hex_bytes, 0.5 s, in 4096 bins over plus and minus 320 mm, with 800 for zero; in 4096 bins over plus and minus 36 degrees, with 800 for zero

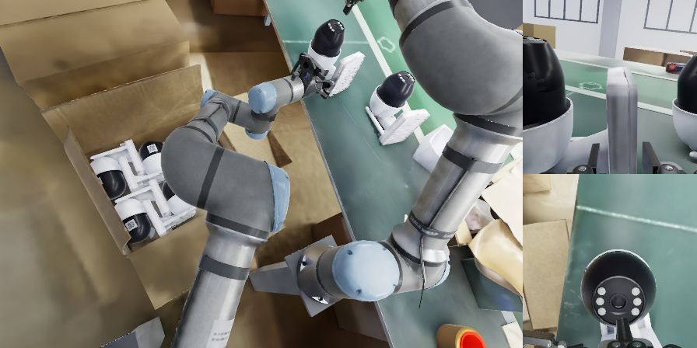R 390 492 777, 0 100 0, 90 0 44, 0. L 388 631 637, 81 16 56, 58 -13 -80, 38. Camera 727, 22 90 38, 97 -24 0

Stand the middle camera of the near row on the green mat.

800800800800800800FFE7D17C27928A06E265490B
